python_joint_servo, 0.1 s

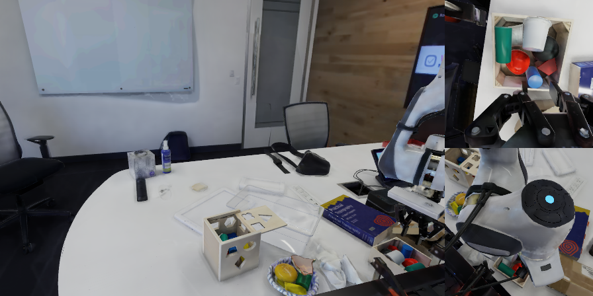R joints -23 29 0 -151 37 181 18, 327 -191 112, 0 0 -100, 98 19 0, 39. Camera -147 609 661, 90 -28 -35, -29 -96 3
arm.servo_j([-0.395, 0.502, 0.002, -2.639, 0.652, 3.156, 0.309])
arm.gripper.move(0.039)

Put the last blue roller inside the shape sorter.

arm.servo_j([-0.470, 0.613, 0.063, -2.578, 0.652, 3.214, 0.300])
